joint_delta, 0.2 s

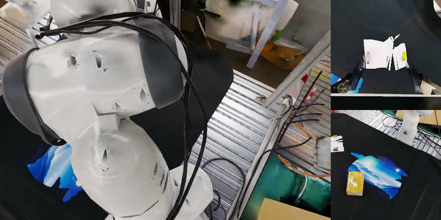R joints -23 16 -25 -119 8 135 39, 436 399 168, 3 2 -100, 68 -73 0, 80. Camera 12 -28 859, 33 25 -91, 55 -83 -3

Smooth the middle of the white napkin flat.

R500500500495500506499502
